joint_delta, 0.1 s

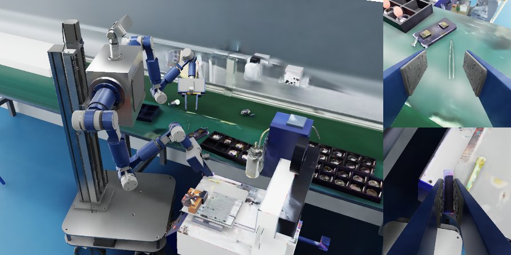R joints -86 98 62 -113 -15 91 14, 423 -121 54, 49 7 -87, 15 -99 0, 12. L joints -97 -89 62 -123 -65 132 68, 297 316 136, 6 -76 -64, -100 -8 0, 50. Camera 496 -1560 1296, -9 82 -56, 99 10 0

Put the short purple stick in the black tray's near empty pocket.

R501503493477494521498488 L500500500500500500500501
